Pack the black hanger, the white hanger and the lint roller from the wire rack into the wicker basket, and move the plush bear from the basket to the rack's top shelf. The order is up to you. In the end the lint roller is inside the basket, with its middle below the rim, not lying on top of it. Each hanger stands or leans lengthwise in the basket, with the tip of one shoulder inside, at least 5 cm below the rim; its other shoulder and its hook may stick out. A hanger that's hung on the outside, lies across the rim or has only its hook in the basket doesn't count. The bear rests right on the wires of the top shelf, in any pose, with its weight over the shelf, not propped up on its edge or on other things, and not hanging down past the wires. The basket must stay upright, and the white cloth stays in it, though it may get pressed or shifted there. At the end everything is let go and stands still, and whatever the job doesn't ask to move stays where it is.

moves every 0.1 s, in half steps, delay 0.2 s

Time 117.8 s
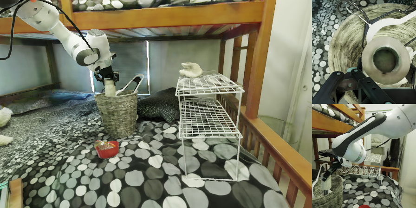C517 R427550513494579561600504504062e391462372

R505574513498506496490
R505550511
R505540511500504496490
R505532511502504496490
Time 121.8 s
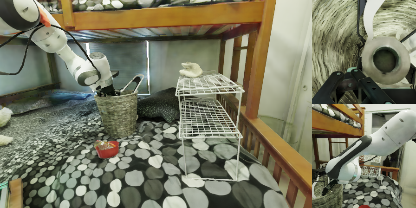C517 R427576515499582557600504497062e391472383

R500500500500500500512
hold
R498504498
R498504500
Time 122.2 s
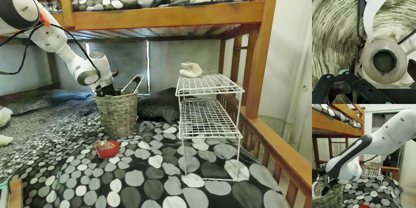C517 R427575515499582558600504497080e391472383

hold
hold
hold
hold
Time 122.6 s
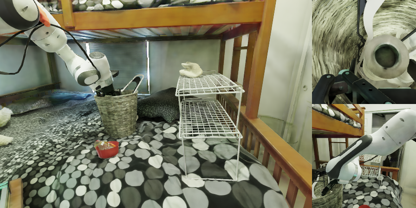C517 R427575515499582557600504497080e391472383

hold
R502472482
R502446462
R502418444
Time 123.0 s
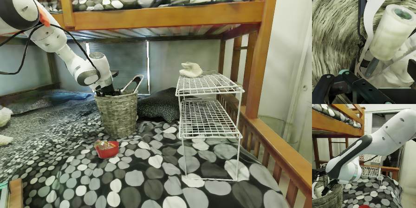C517 R427575515499582557600504497080e391471383

R498402429
R493392423
R485390420
R481386421495496506505
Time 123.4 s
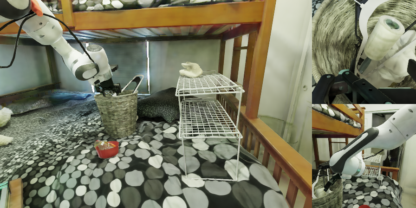C517 R429564510501581559600502496080e390465376

R478384423495496506505
R478380427495496506507
R478380429495498506500
R480418445497498506500
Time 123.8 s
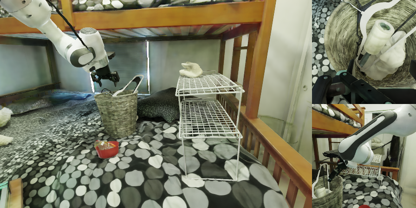C517 R428546502501581559600502496086e388455363

R484456462497498506500
R489490477496498504500
R493506487494498503500
R494508495496498502500
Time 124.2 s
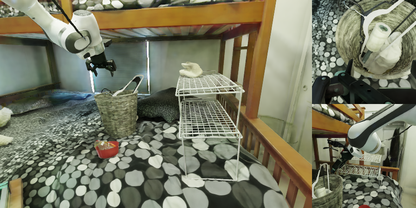C517 R426533495500580560600503496088e388450352

R494504499
hold
hold
R500496502
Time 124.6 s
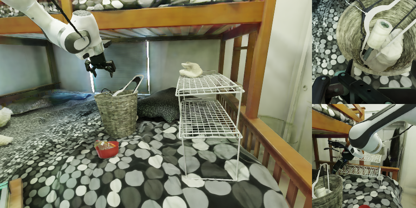C517 R425534494499581558600504496088e388449351

R502496504
R502494504
R502494504
R502494504
R502496504
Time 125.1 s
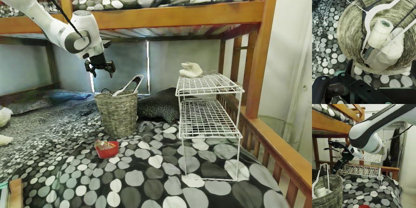C517 R425534493499582558600504496088e388449351

hold
hold
hold
hold
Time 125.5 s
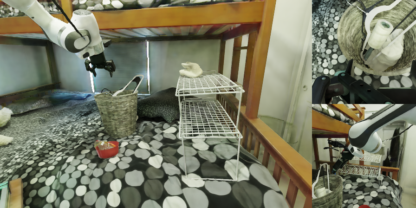C517 R425533494499581558600504496088e388449351

hold
hold
hold
hold
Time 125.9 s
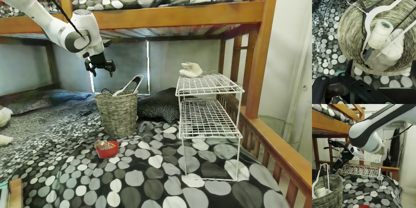C517 R425533494499581558600504496088e388449351

hold
hold
hold
hold
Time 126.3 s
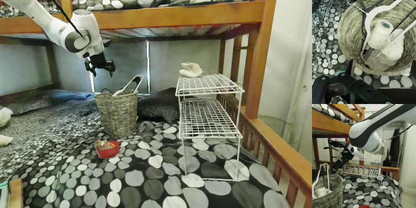C517 R425533494499581558600504496088e388449351

hold
hold
hold
hold
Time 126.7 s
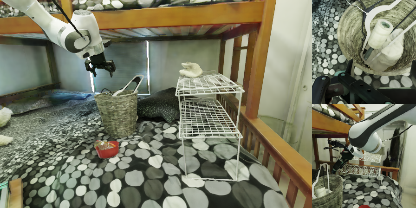C517 R425534494499582558600504496088e388449351

done
